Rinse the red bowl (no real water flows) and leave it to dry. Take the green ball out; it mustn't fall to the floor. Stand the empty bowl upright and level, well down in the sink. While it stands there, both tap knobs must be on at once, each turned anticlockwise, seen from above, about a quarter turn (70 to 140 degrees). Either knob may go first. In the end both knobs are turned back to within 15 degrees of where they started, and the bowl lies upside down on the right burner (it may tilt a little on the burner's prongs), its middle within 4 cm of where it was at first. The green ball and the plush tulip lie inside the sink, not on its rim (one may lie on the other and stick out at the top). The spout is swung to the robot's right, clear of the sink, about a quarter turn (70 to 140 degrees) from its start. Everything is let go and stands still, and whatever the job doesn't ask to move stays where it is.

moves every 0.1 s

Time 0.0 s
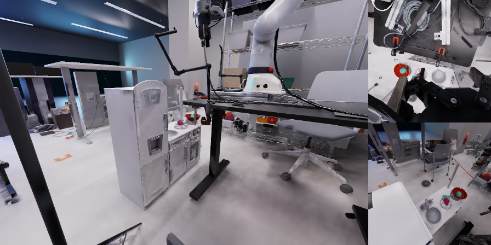C517 R532457490515598510459515410088e635361456

R493504512500501502500
R485508525499502504500
R479512537499503506500
R482512536499503504500
R481513538499502504500
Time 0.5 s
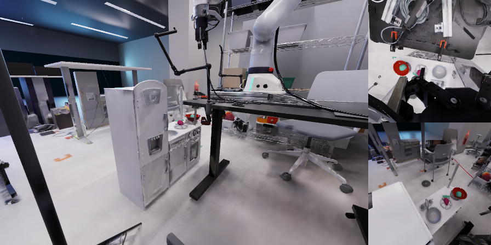C517 R527460497510599508454511412088e631359458

R478513539499502505500
R475512543499502506500
R479509536500501504500
R478509537500501504500
R475510539500502505500
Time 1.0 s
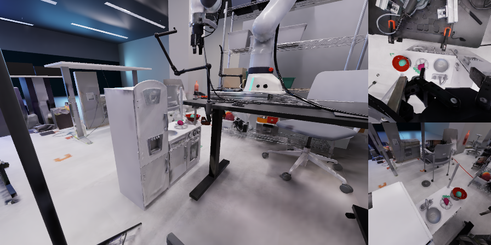C517 R521465509503600506450507414088e622356463

R473512543499502505500
R478510537499501504500
R478514537499501503500
R476518538500501503500
R475522541500502504500
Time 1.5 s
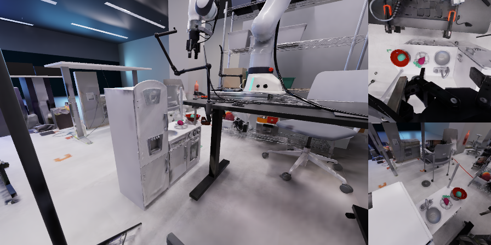C517 R513470521497600505447503415088e612355470

R479519535
R480523534
R480526534500501502500
R478530536
R482525531
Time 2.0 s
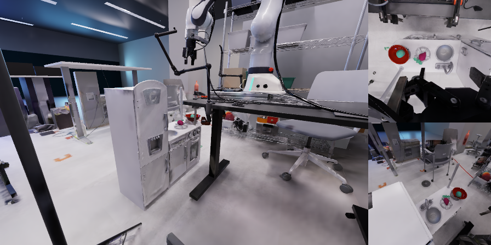C517 R508480532495600504444500417088e601355479

R483529530500500501500
R483532529
R483537530501500500500
R486531526
R485533526501501500500
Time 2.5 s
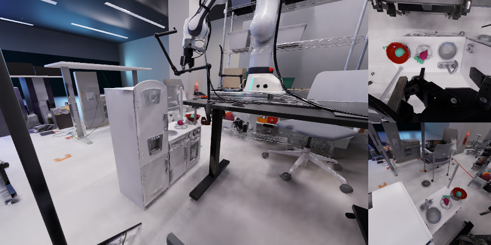C517 R504492539494600503443499418088e589358489

R484535526
R484539528
R487533524501501500500
R486535525500502499500
R485536526
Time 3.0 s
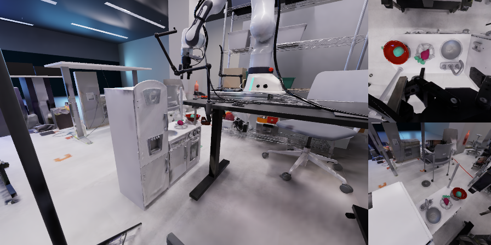C517 R501505546495600502442499418088e579364499

R483539528
R485533525501502500500
R485535525
R485537526501503500500
R485538528501503500500
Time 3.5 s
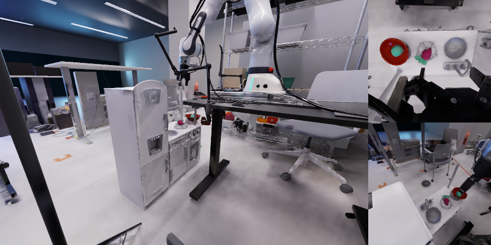C517 R497518552496600502441499419088e570372507

R486533525
R486531523
R487526521
R488522519
R490519518
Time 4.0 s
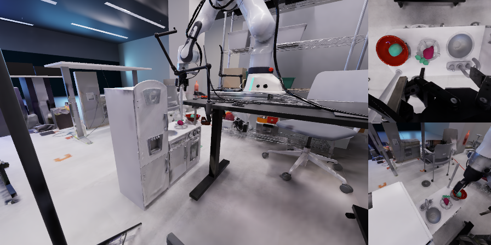C517 R494529557496600501440499420088e563380513

R491516517502501500500
R492513515
R493510514
R493509512
R494508512
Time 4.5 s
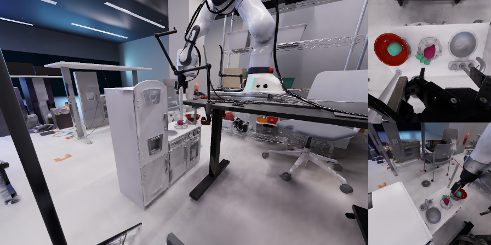C517 R493534560497600501439499421088e560384516

R494508512
R495506511
R495504510
R496502508
R497500508
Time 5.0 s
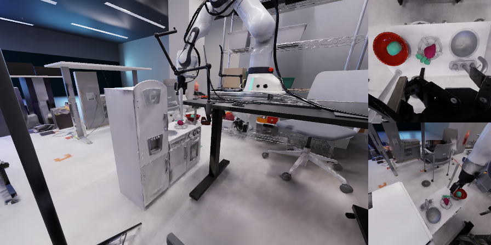C517 R492536561497600501439499421088e559386517

R497499507
R497499507
R498500506
R499500504
hold
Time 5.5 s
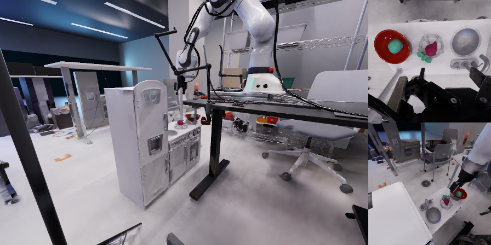C517 R491536563496600503439500421088e559387517

hold
hold
hold
R507509508500505500500
R514519517499509501500
R520527524499511501500
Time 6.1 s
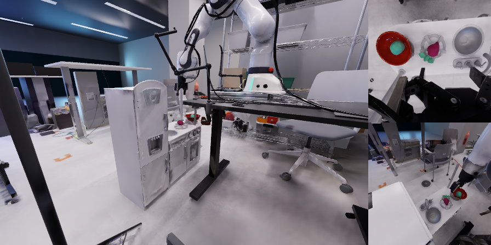C517 R494538565496600504435500424088e559388519

R522532528499512501500
R522534529499513501500
R519532527498513501500
R517532527498513501494
R517531527499514501494
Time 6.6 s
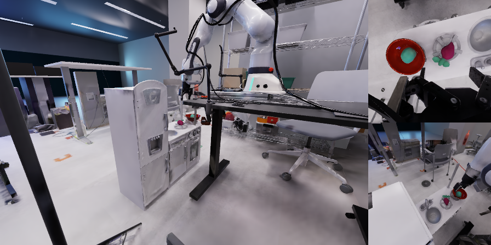C517 R504550577497600503424500435084e559397526

R516531527499514502500
R517531527499514502500
R517532527499514502500
R517531528499513501500
R517532528499513501500
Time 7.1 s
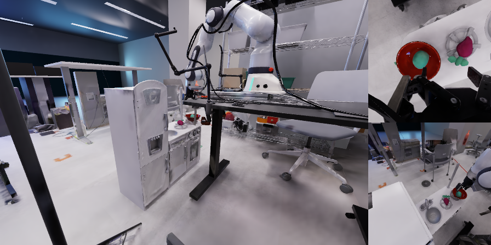C517 R512561587497600504415499448082e560406533

R517532528499513502500
R515530527499513502500
R510523520499510502500
R507519517499509501494
R505516514499508501494
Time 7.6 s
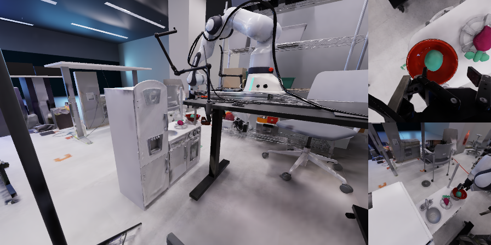C517 R519571596497600504409499459078e562415539

R504514512499507501500
R504513511499506501500
R505511509499505501500
R504509508499505501500
R503508507499505501500
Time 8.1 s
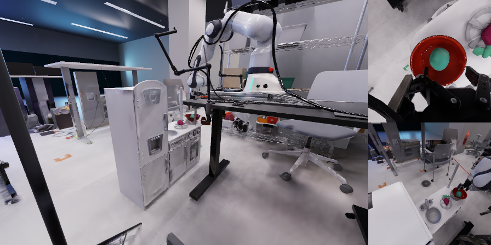C517 R521575600497600504406498465075e563420541

R503507506499504501500
R503507505498504501500
R503506505498504501500
R501504503498503501500
R499502500
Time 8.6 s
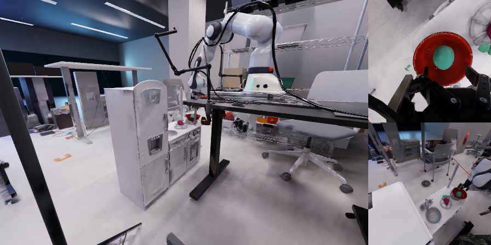C517 R523577602496600504405498468075e564422542

R498501498
R497500497
R498500497
R498500496
R498500496
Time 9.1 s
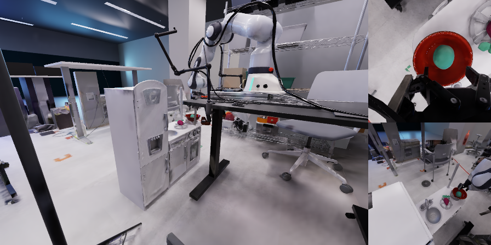C517 R523577602496600504405497470075e564423542

R498500497
R499500498
hold
hold
hold
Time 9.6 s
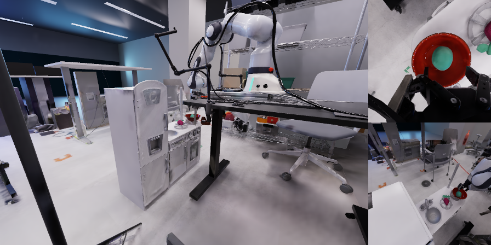C517 R522577602496600503405497469075e564423542

hold
hold
R500515500
R499530500
R499528500
R497536501
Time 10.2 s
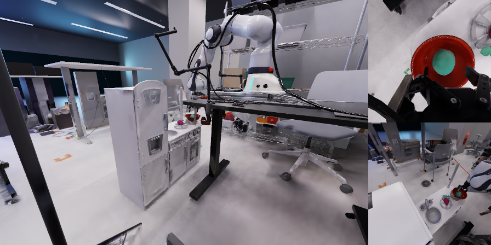C517 R523583601496600502405497469075e563428543

R495540502
R494538504
R495536505
R495525506502500500460
R495514506502500500460
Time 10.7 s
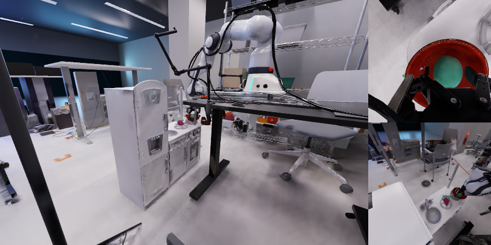C517 R523595600496600501405497469067e563439543

R495506506502500500460
R496501505502500500460
R497500503502500500460
R498500502501500500460
R499501501501500500460
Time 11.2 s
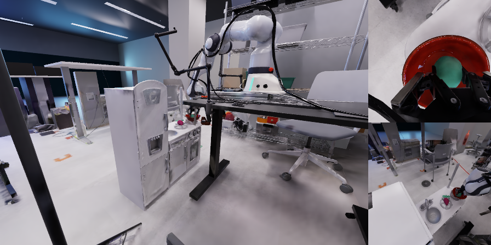C517 R521596601496600502405496469047e563441543

R500501500501500500460
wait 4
R501480501
R501460501
R502441500
R504426497
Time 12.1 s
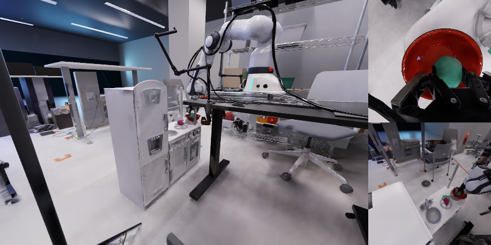C517 R519589604494600504405496468047e563436543

R507438493
R510456488498501498490
R513475484497501497490
R513487484497501497490
R511492486497501497490
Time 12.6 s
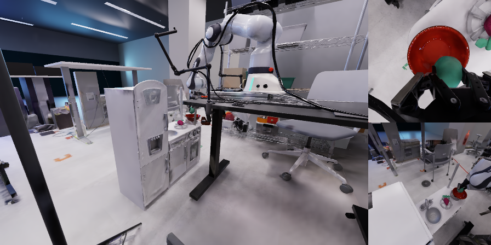C517 R520578604494600505405496468047e563425542

R509492489497501498490
R506491492
R504491494
R502494497
R501497498
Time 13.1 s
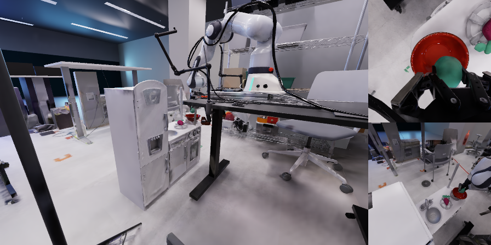C517 R521576601496600503405497469047e563422541

hold
R500503500
R499503501
R499503502
R498503502
R498503502
R498503502
R498503502
R498503502
R483505503504493502490
R468506504507486504490
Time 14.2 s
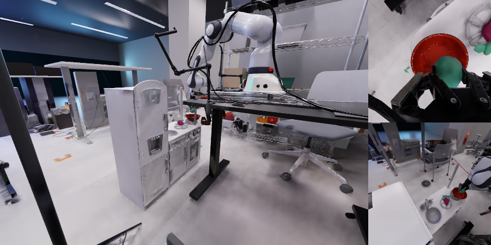C517 R521576601496600503406497467047e563421541

R469506504507486504490
R461508504509483505490
R457509505511480506490
R465508506509483506490
R462508506509481506490
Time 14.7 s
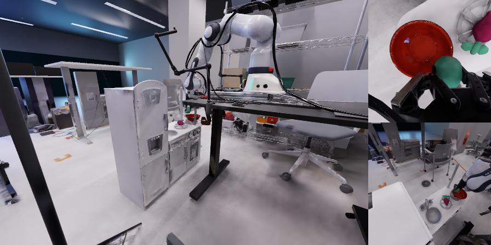C517 R508577600490599510413496450047e559426539

R458508508510479507490
R465506509509483506490
R462510508509482506490
R458514507510481506490
R462513507509483506490
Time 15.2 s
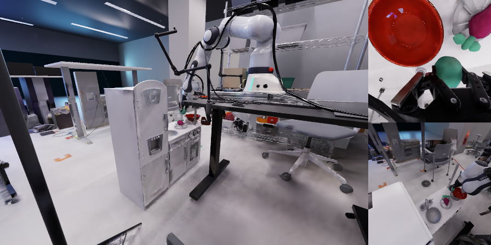C517 R496580601483597515426497433047e558433539

R463523506509485506490
R465532507508486506490
R465537508508487506490
R471531508507490505490
R478530509506493505490
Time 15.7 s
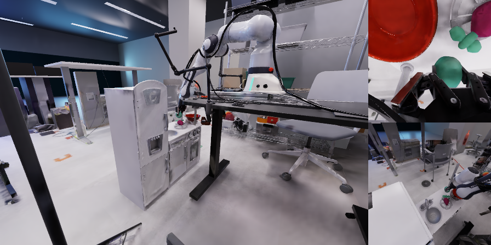C517 R487590601478596518435499424047e557447537

R482526509505495504490
R485524509504496504490
R487521508504496503490
R488518507503496503490
R489515506502497502490
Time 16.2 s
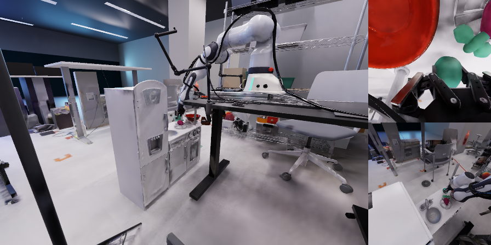C517 R484598602475595520436499423047e558458535

R490513505502497502490
R491511505502497501490
R492511504502497501490
R493511503501497501490
R494508503501497501490
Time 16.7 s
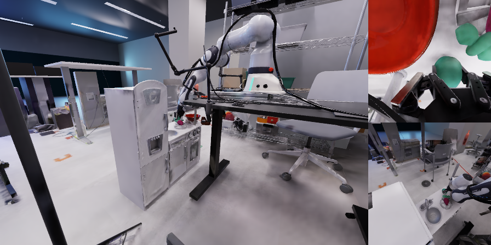C517 R483602602475595520437499423047e559464533

R495506503501497501490
R495503504501497501490
R496501503
R496500503
R497500502
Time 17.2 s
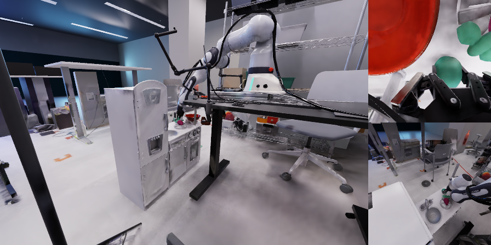C517 R482602603474594521437500422047e559467532

R498501502
R500501502
R501501502
hold
hold
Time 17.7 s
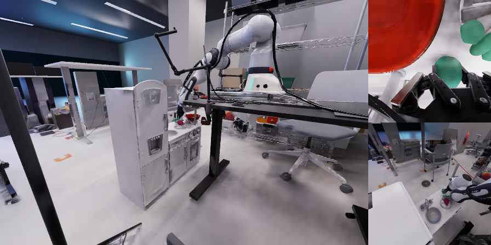C517 R482603603473594521439500421047e560468532

hold
hold
hold
hold
hold
R500500499500500500525
